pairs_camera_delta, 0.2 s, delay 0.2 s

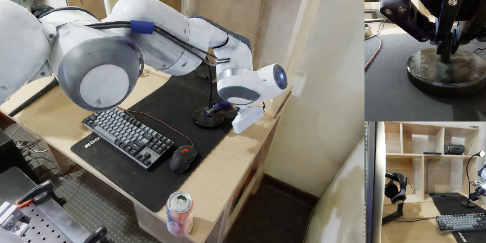R 99 -41 919, -45 22 87, 77 -40 50, 15. Camera 616, -1 -76 -65

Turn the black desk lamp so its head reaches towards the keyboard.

position x=-1 y=-6 z=+5 rotation rx=+2.3 ry=-5.3 rz=-3.3 grip=-15
